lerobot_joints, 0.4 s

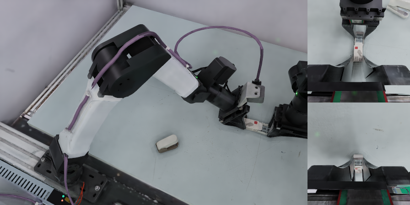R joints 19 125 92 -59 6 103, 380 -158 15, -1 -10 -99, -99 -11 2, 27. L joints -35 127 71 19 39 25, 370 -70 21, 15 -88 -46, -98 -17 1, 31. Camera -120 -2 704, 52 25 -82, 44 -90 0
{"right_j1.pos": 18.9, "right_j2.pos": 124.9, "right_j3.pos": 91.7, "right_j4.pos": -59.2, "right_j5.pos": 5.6, "right_j6.pos": 102.8, "right_grip.pos": 33, "left_j1.pos": -35.0, "left_j2.pos": 126.8, "left_j3.pos": 70.9, "left_j4.pos": 18.7, "left_j5.pos": 39.3, "left_j6.pos": 24.7, "left_grip.pos": 37}

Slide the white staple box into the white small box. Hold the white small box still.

{"right_j1.pos": 19.4, "right_j2.pos": 126.3, "right_j3.pos": 93.1, "right_j4.pos": -57.4, "right_j5.pos": 0.2, "right_j6.pos": 97.8, "right_grip.pos": 31, "left_j1.pos": -35.0, "left_j2.pos": 126.8, "left_j3.pos": 70.9, "left_j4.pos": 18.6, "left_j5.pos": 39.3, "left_j6.pos": 24.7, "left_grip.pos": 35}
